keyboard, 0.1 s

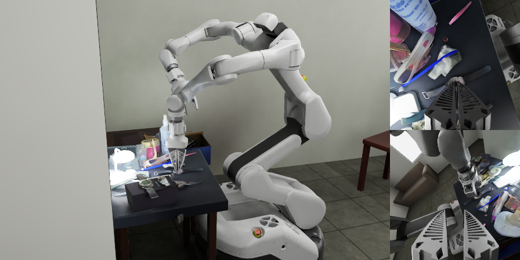R -21 615 1982, 38 66 -65, -84 54 6, 52. L -82 853 1807, 1 100 0, 99 -1 -16, 4. Camera 877, 0 34 94, 100 0 0

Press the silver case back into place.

R> z2 L> d1 r9 z40
